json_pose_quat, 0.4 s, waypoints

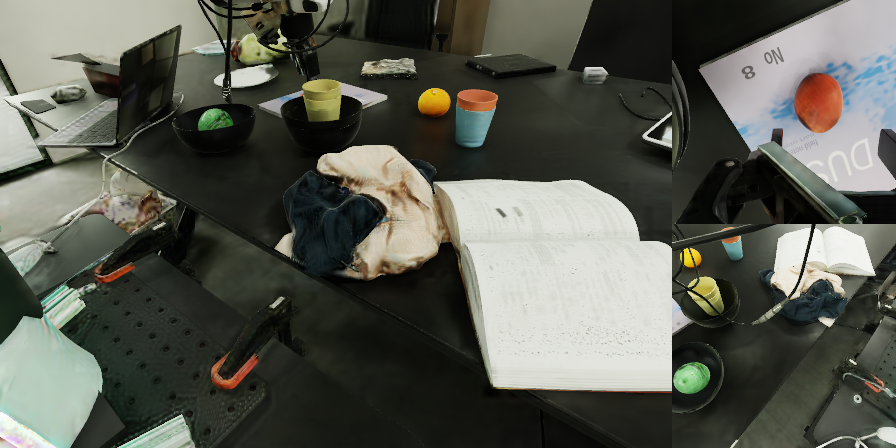R 745 388 91, 27 11 -96, 41 88 22, 71. Camera 56 -314 371, 60 54 -59, 66 -75 -3
{"arm": {"position": [0.745, 0.388, 0.091], "rotation": [0.122, 0.225, 0.963, 0.086], "gripper": 0.071}}

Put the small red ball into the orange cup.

{"arm": {"position": [0.748, 0.398, 0.045], "rotation": [0.105, 0.255, 0.956, 0.100], "gripper": 0.072}}
